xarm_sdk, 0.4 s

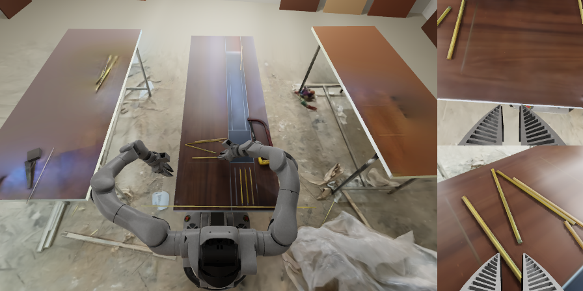R 673 -16 34, 35 50 -79, 82 -58 0, 30. L 508 299 77, 3 -42 -91, -100 -8 1, 25. Camera -179 18 1380, 57 -1 -82, 0 -100 2
right.set_servo_cartesian([673.3, -15.8, 33.8, 179.9, -37.5, 54.8])
right.set_gripper_position(216)
left.set_servo_cartesian([508.2, 299.4, 76.8, 179.6, -25.0, -85.2])
left.set_gripper_position(177)

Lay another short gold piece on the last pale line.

right.set_servo_cartesian([675.9, -11.7, 28.0, 180.0, -37.6, 55.5])
right.set_gripper_position(227)
left.set_gripper_position(187)
